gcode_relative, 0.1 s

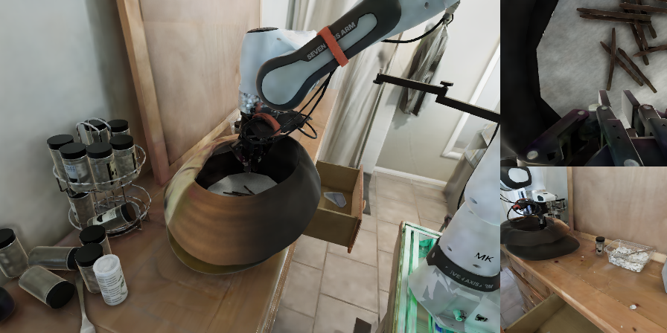R 528 2 377, 1 -1 -100, 45 89 -1, 19. Camera 240 594 789, 37 -76 -53, -88 -48 6

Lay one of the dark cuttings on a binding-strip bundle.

G91 G1 X0.2 Y0.2 Z-8.8 A0.0 B0.0 C0.0 S20.0
